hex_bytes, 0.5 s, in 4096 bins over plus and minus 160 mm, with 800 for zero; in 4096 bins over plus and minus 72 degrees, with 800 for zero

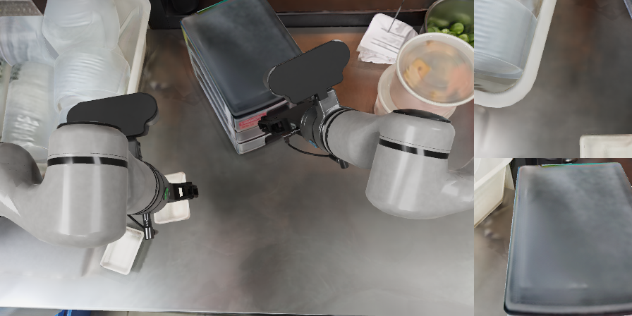R 47 577 301, -27 79 55, 90 0 44, 61. L -140 586 160, -4 98 22, 99 0 17, 55. Camera 713, -5 93 36, 100 5 0

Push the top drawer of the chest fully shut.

76380075680080080000F8008008008008008004D2
